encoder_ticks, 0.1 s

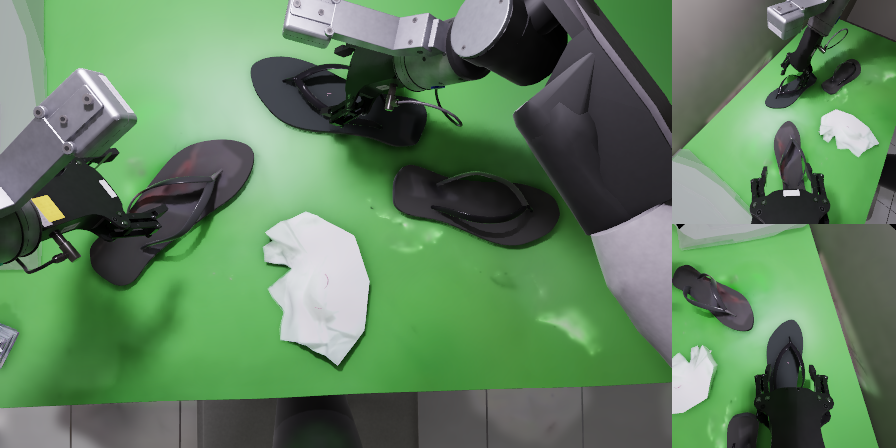R joints 42 20 -52 -63 -6 34 57, 493 -27 74, 12 44 -89, 97 -24 1, 70. L joints -25 71 53 -118 -50 47 -13, 357 199 151, 28 -36 -89, -79 -62 0, 70. Camera 302 32 689, 2 -9 -100, -1 -100 9
2521,2270,1454,1327,1984,2437,2695,70,1759,2861,2653,709,1474,2585,1898,70

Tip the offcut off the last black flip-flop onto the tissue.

2528,2261,1452,1339,1983,2436,2695,70,1759,2861,2653,709,1474,2585,1898,70
